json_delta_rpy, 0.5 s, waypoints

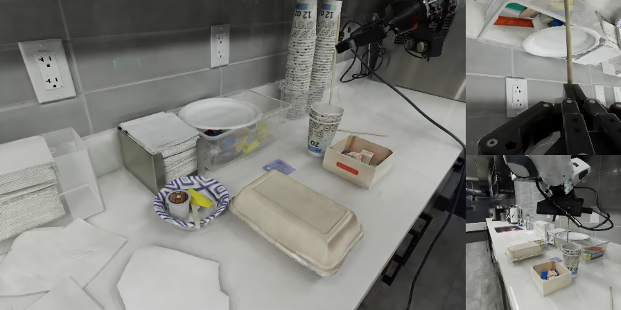R 556 -197 300, 76 37 -54, -39 92 7, 5. Camera 405 528 422, 44 -72 -53, -84 -54 4

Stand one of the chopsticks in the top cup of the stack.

{"arm": {"position": {"x": 10.4, "y": -8.8, "z": -73.9}, "rotation": {"roll": -2.5, "pitch": 3.4, "yaw": -1.9}, "grip": 0.00}}
